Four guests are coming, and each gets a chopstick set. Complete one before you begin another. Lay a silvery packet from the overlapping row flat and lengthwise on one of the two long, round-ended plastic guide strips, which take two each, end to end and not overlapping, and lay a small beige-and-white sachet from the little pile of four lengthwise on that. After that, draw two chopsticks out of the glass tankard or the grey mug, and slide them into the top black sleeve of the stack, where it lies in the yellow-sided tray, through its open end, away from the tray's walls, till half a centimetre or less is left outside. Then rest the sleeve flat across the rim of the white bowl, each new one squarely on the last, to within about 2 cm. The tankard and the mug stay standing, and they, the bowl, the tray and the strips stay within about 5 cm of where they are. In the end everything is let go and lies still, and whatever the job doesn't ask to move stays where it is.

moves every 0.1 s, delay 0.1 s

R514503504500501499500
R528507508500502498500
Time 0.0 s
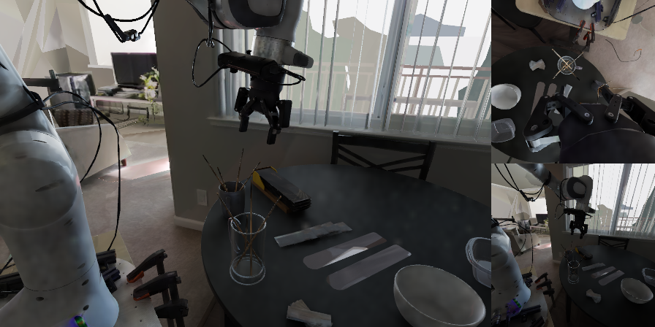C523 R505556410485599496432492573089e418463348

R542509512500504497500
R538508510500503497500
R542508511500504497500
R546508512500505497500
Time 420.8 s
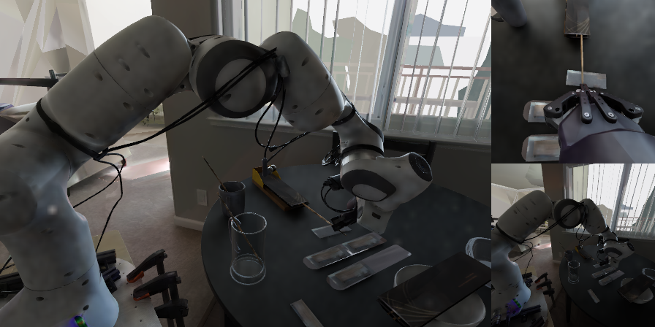C523 R569632432475582552590500544005e490512369

R497497503
R498497501
R499497499
R499497499
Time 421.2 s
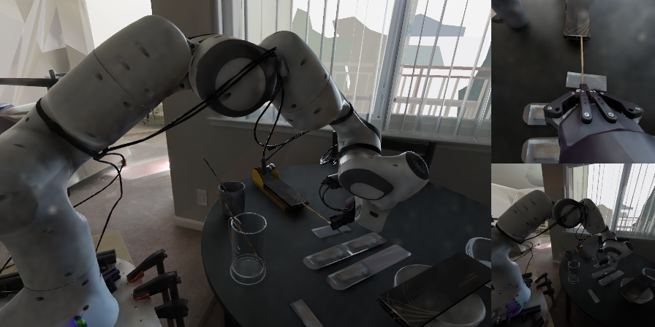C523 R568632433475582552590500544005e489512370

R499498499
hold
hold
hold
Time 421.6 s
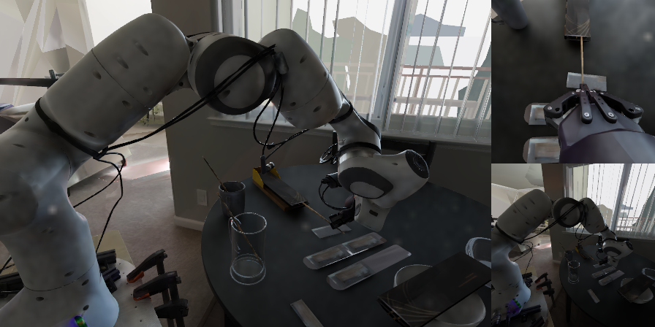C523 R568631433475582552590500544005e489511370

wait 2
R500500502
R499500504
R497501508
R495501511
R495501513
R496501511
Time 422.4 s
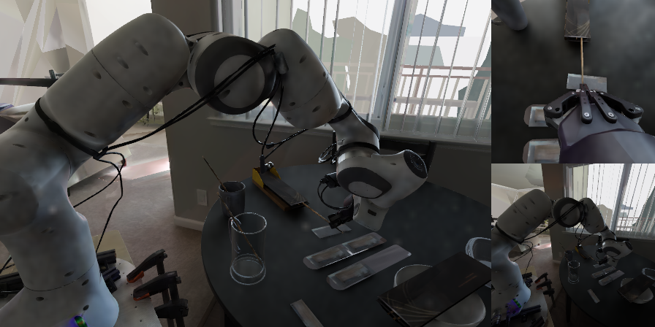C523 R567632435475582552590500544005e489511370

R496500510
R496500509
R496500509
R496500510
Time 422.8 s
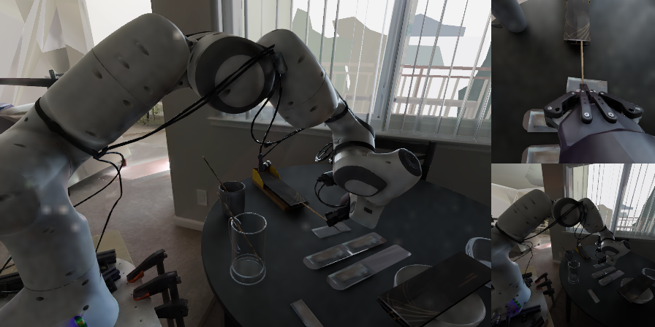C523 R566632437474582552590500544005e489511371

R497500508
R498500506
R499499503
R499499502
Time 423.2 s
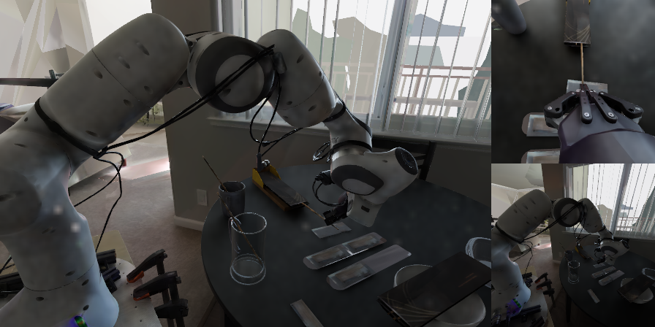C523 R565632439474582552590500544005e488511372

hold
hold
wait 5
R500500500499500500520
R500500499499500500520
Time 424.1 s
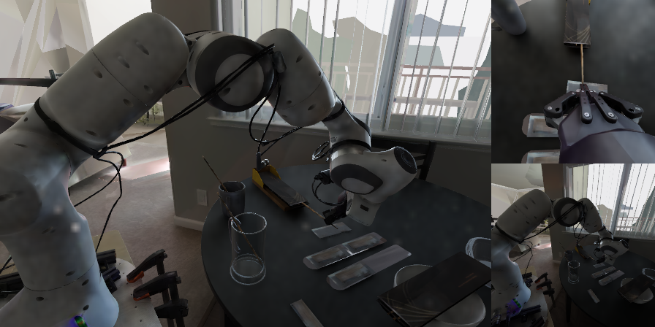C523 R565632439475582552590500544005e488511372

R505503489495500498518
R510505478491500496509
R513507469487500494500
R512508466486500494500
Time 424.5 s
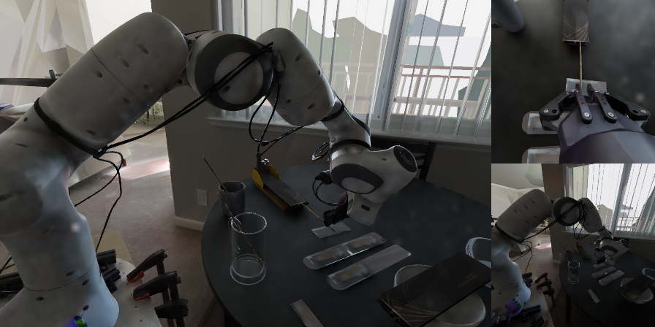C523 R567632437477584549590500543024e488510373

R509506472488499495500
R506505476489499496500
R506505478490499497500
R505505479491499497500
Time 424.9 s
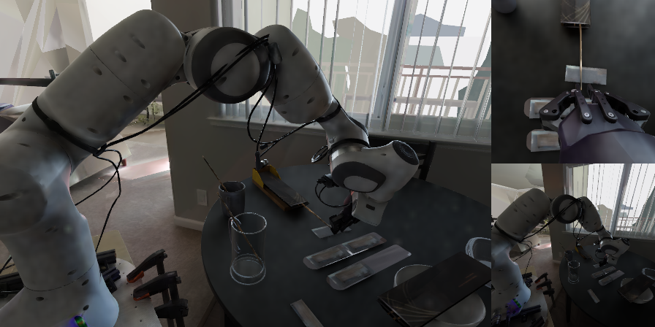C523 R570634430482589541591499542024e487509374

R504505481492498498500
R504504483492498498500
R503504486493498499500
R501506491495498499500
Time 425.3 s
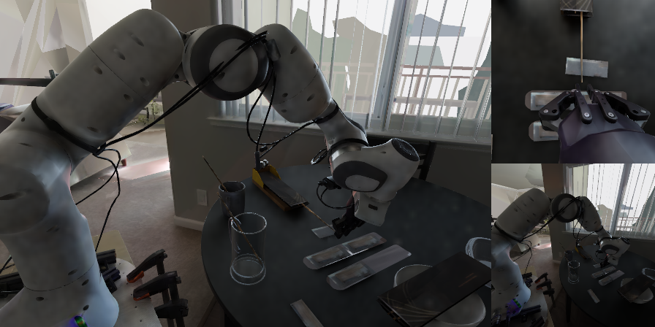C523 R572634426484592536591499542024e486508375

R500508495496498499500
R499510497497498499500
R499509497497498500500
R500508496497498500500
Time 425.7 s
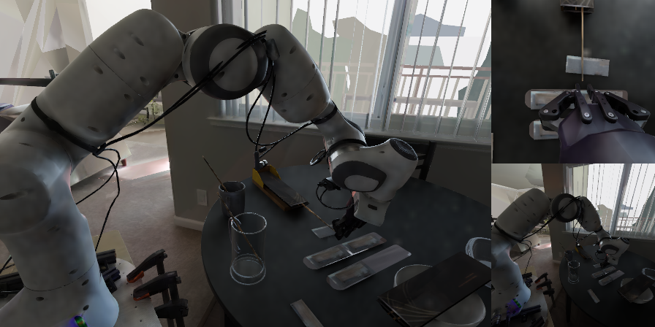C523 R572635426485593535591499542024e486508375

R501507496497498500500
R502507496497499500500
R502507496497499500500
R502506496497498500500
R502506496
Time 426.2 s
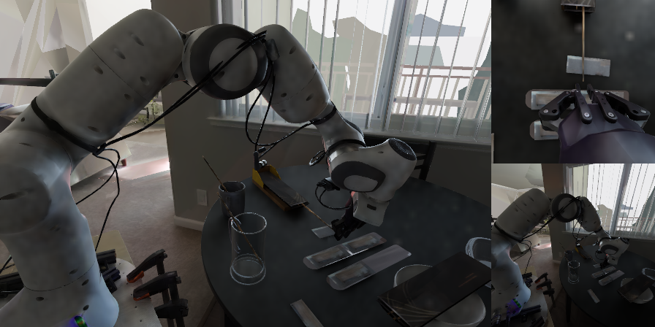C523 R571636425485593534591500542024e486509376

R502505498
R502504500
R503502501
R503500501
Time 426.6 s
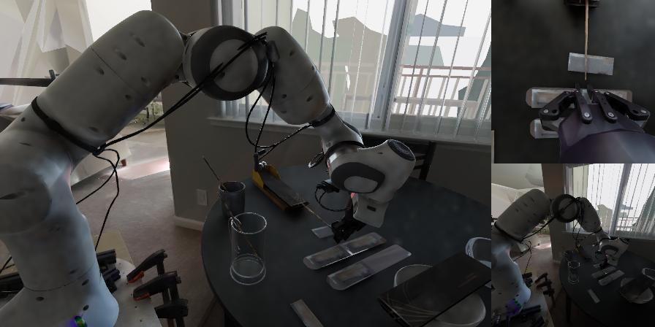C523 R571637424484594532590501543024e486509376

R503499501
hold
hold
hold
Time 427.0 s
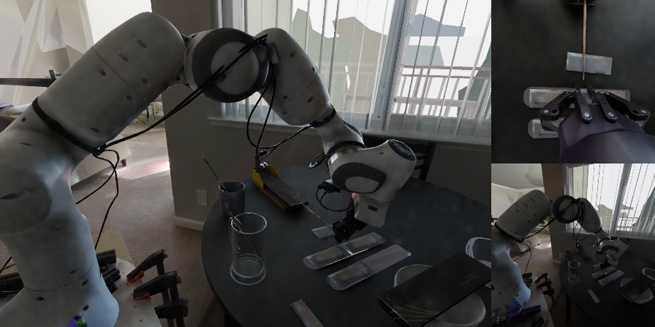C523 R572637425485594532590500543024e486510376

hold
R498500500
R498500500
hold
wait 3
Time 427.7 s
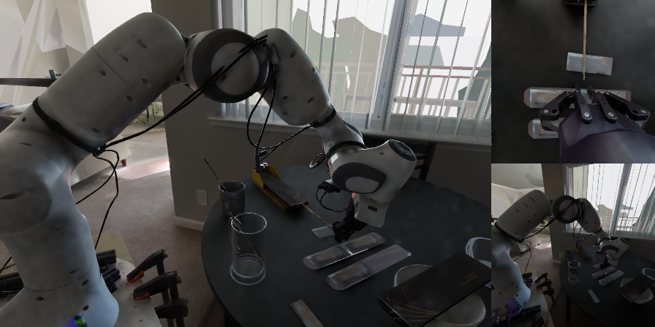C523 R572637425484594532590500543024e486510376

hold
R498499503500500500476
R496499505500500500476
R495499509500500500479
R493499512500500500489
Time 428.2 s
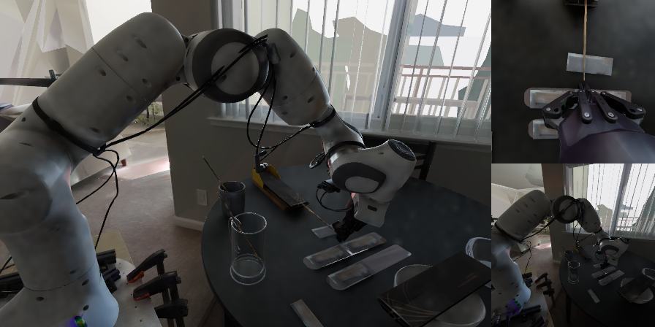C523 R572637425484593532590501543007e486510376

R492499515
R492499516
R491499517
R491499517
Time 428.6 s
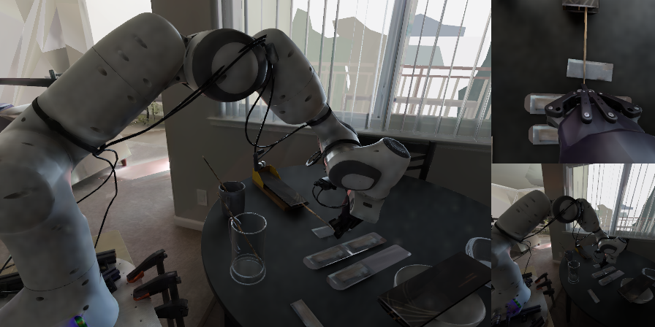C523 R570637429483593531590501544000e486510378

R492499517
R492499518
R492499517
R493499516
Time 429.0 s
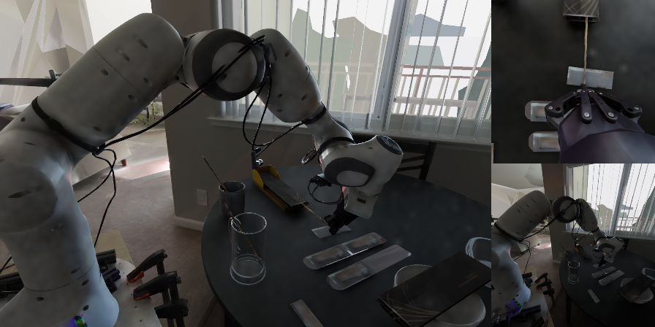C523 R567637434482593531590502544000e485510380

R495499513
R496499511500501497500
R496500510500501497500
R496500510499501496500
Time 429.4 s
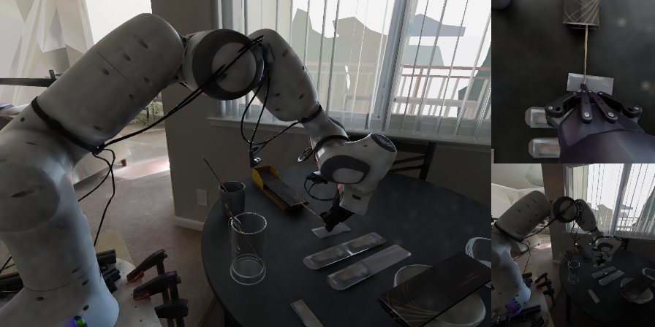C523 R566637437482593531590503544000e484510382

R496500509498501496500
R496500507498501496500
R496500504498501497500
R497500500499501497500
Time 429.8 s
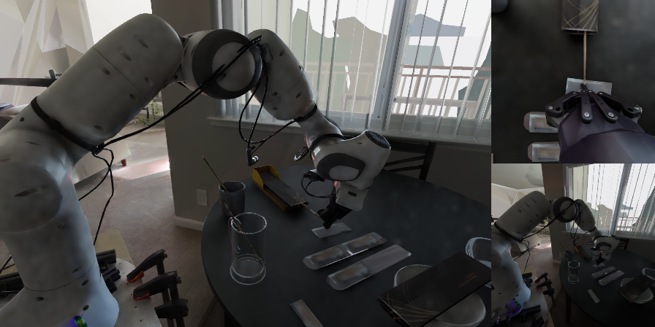C523 R565637441483594530590502544000e483510383

R498500497499501497500
R499500496
R499500496
R498500497
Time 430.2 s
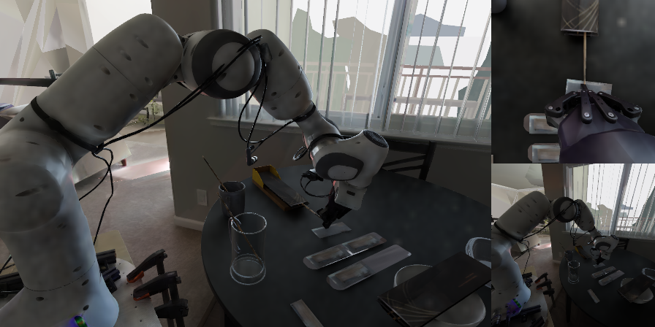C523 R565637441484594529590501544000e483510384

R497499497
R497497498
R497496499
R498496500
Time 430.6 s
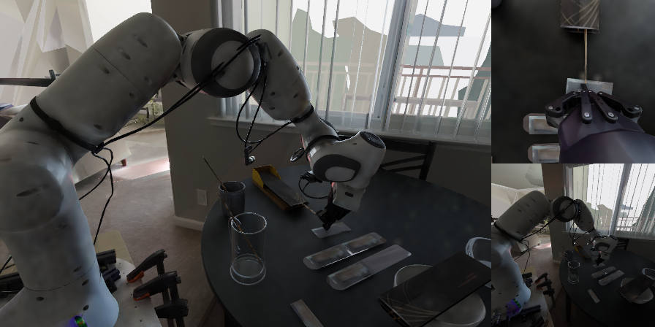C523 R564638440486595529590500543000e482509384

R499497500
hold
hold
R501502500
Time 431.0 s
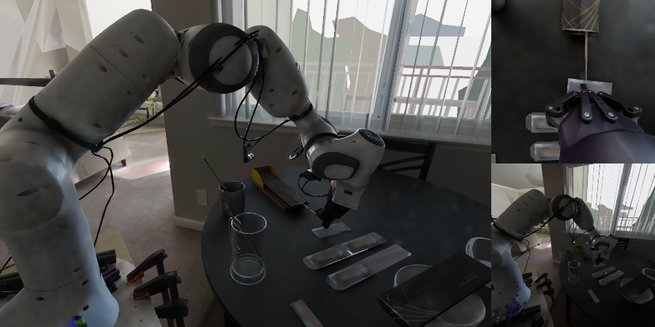C523 R564637440486595529590500543000e482508384

R501502500
R501502500
R501502500
R501502500
R501502500
R501502500
R501502500
R501502500
R501502500
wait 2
R502500501
R502500501
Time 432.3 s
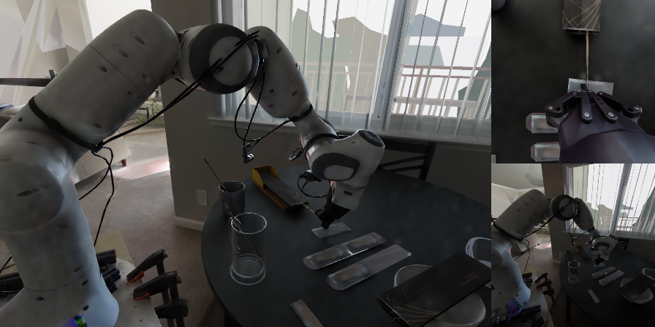C523 R564637440486595529590500543000e482508384

R502499501
R500499502500498500500
R498500503499497499500
R496500508497497499500
R494499512495498498500
R492499516494499497500
R492498518493501497500
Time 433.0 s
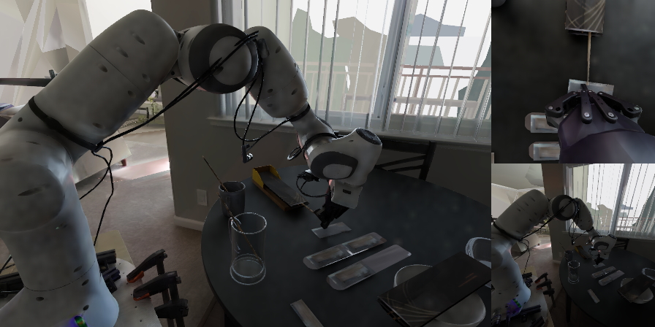C523 R563638441487596526588500547000e481508385

R492498518492502497500
R492498516492502497500
R493498514492502497500
R494497512493503497500
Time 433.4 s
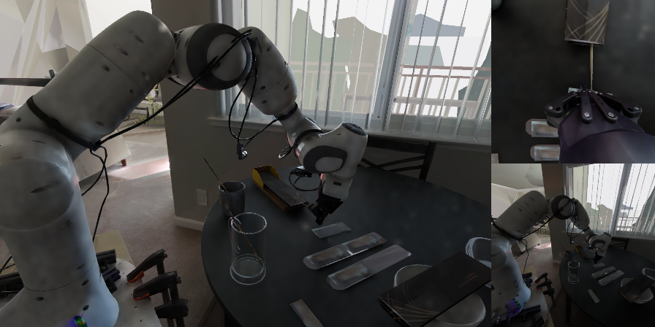C523 R560638447490597520588500548000e478508390

R496497509494503498500
R497497508495503498500
R497497507495503498500
R497497507495502498500
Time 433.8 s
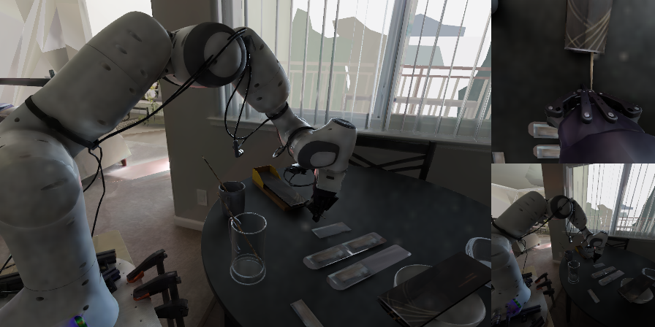C523 R558637450492599515588500548000e476508393

R497498507496502498500
R498498507496502498500
R499498505497503499500
R500499502498503499500
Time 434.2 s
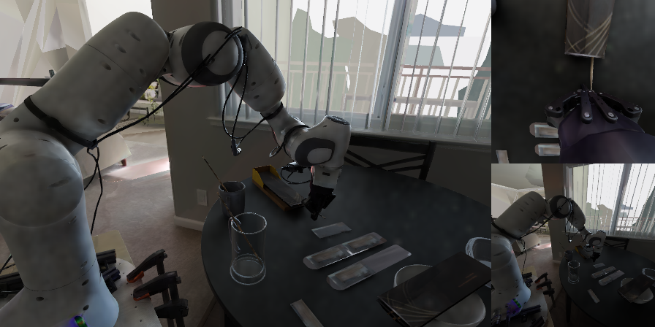C523 R557637452494599512588500548000e474508395

R501499501498503500500
hold
hold
hold
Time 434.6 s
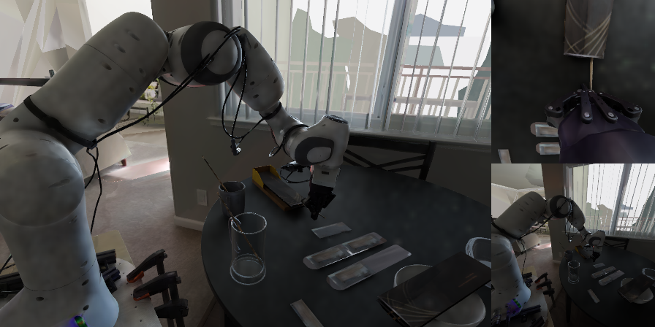C523 R558637452495599511588500547000e473508396

R499500502
R498500501
hold
hold
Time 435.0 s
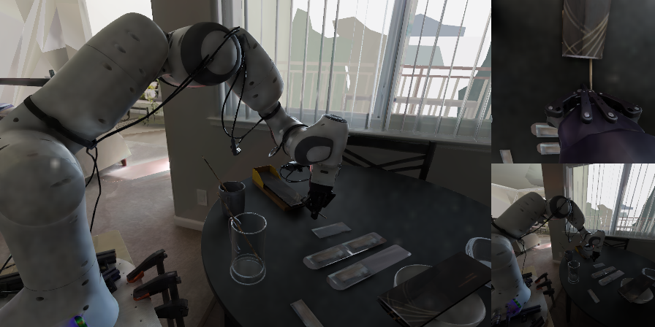C523 R558637452495599510589500545000e473508396

hold
hold
hold
hold
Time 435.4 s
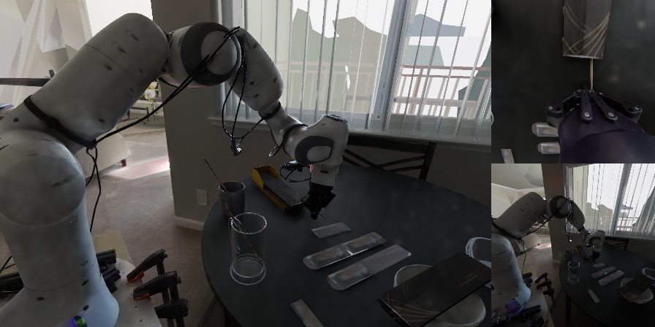C523 R558637452495599510589500545000e473508396

hold
R500500495502498501500
R500500491504497501500
R506500480509495504500
R510501473513495506500
R509500477513496506500
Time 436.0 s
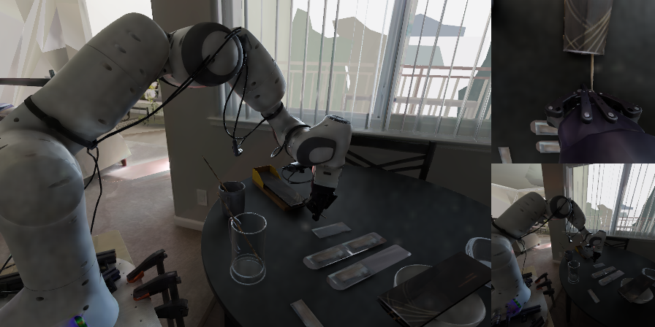C523 R559637449493599511588501547000e475508395

R510499480513497506500
R509498488512497505500
R508498495512496505500
R507498500511497504500
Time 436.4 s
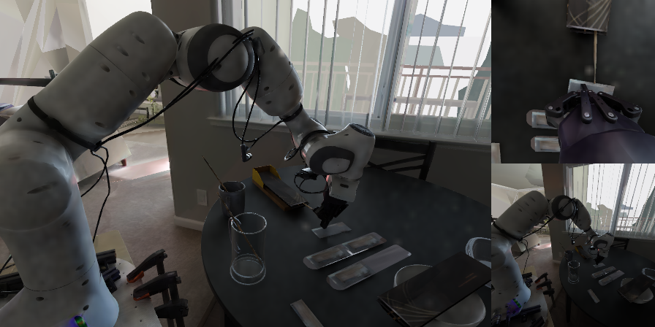C523 R563637440487597519587502549000e480509387

R509499503509497503500
R509500506508497502500
R510500508507497501500
R510501509507497501500
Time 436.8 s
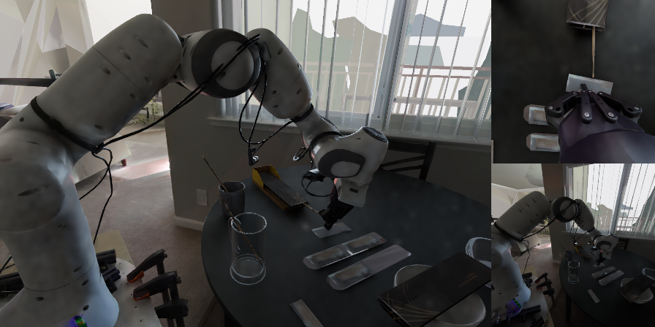C523 R566637439484596523586502551000e483510384

R509501511505498501500
R508501513504498500500
R506500512504498500500
R504500510504499500500
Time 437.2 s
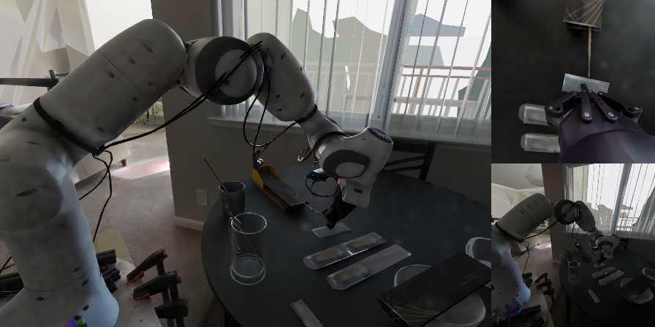C523 R568637440483595525585502553000e484513384

R502500507503499500500
R501501506503499500500
R500500505503499500500
R500500505503499500500
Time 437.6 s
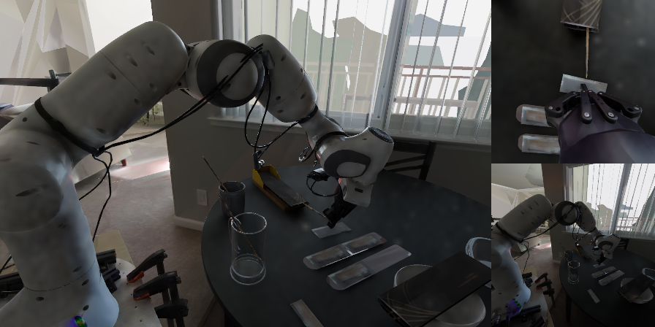C523 R568637441483595525585501553000e484514384

R500500504503499500500
R500500503
R501500502
hold
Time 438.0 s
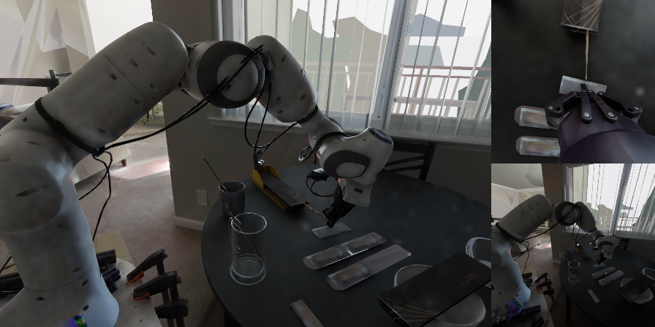C523 R568637442483595526584501554000e485514384

hold
hold
hold
hold
